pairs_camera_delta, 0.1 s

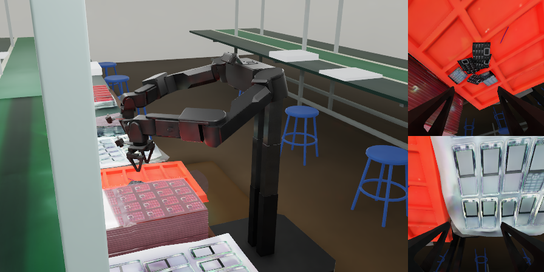R -354 -3 1991, -1 94 34, -38 -32 87, 99. L -245 114 1672, 4 94 35, 29 -35 89, 82. Base. Camera 812, 0 -94 -34

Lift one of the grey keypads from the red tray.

R: position x=+0 y=+0 z=+0 grip=-1 | L: position x=-22 y=+4 z=+21 rotation rx=+0.6 ry=+1.2 rz=-2.4 grip=-8
